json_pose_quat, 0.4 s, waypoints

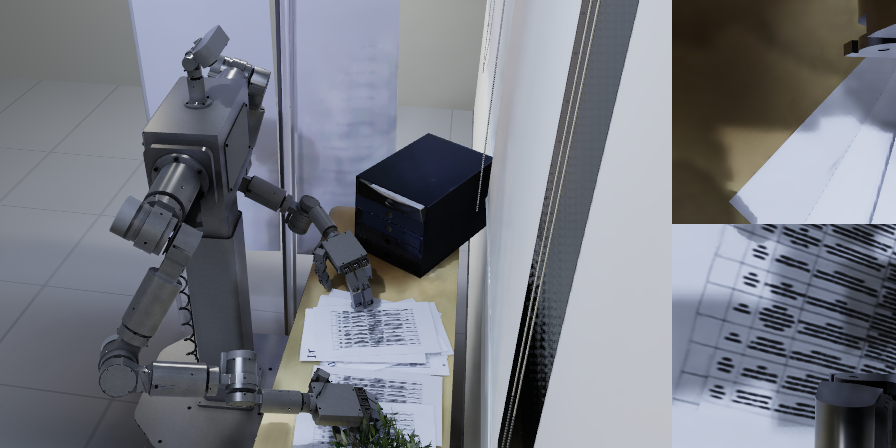R 385 -436 39, -17 20 -96, -95 21 21, 96, tips -59 -42 149, -89 -149 147, -69 -176 144, -6 -90 64. L 350 61 29, -16 2 -99, 87 -48 -15, 95, tips -60 63 141, -80 166 130, -61 197 128, -11 105 32. Camera 491 -1561 1374, -8 82 -56, 99 10 0
{"right": {"position": [0.385, -0.436, 0.039], "rotation": [0.006, 0.613, -0.779, -0.133], "gripper": 0.096, "thumb": [-0.059, -0.042, 0.149], "index": [-0.089, -0.149, 0.147], "middle": [-0.069, -0.176, 0.144], "ring": [-0.006, -0.090, 0.064]}, "left": {"position": [0.350, 0.061, 0.029], "rotation": [0.048, -0.858, -0.508, 0.062], "gripper": 0.095, "thumb": [-0.060, 0.063, 0.141], "index": [-0.080, 0.166, 0.130], "middle": [-0.061, 0.197, 0.128], "ring": [-0.011, 0.105, 0.032]}}

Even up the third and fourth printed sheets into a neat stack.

{"right": {"position": [0.384, -0.431, 0.056], "rotation": [0.002, 0.613, -0.779, -0.134], "thumb": [-0.059, -0.043, 0.149], "middle": [-0.067, -0.173, 0.144]}, "left": {"position": [0.350, 0.057, 0.033], "rotation": [0.047, -0.859, -0.507, 0.063], "gripper": 0.096}}
